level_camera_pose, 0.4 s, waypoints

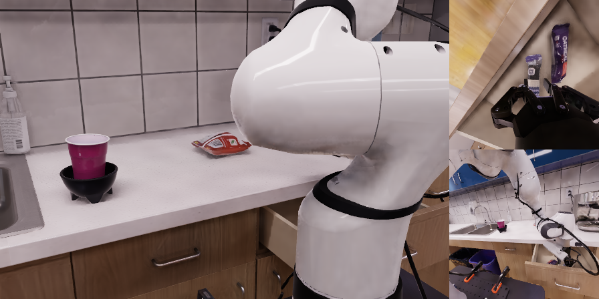R 334 506 937, 0 100 0, -93 0 36, 47. Camera 568, 0 29 96, 100 0 0
R584627484500600500407500536047

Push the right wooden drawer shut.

R582596482495600498402495520046
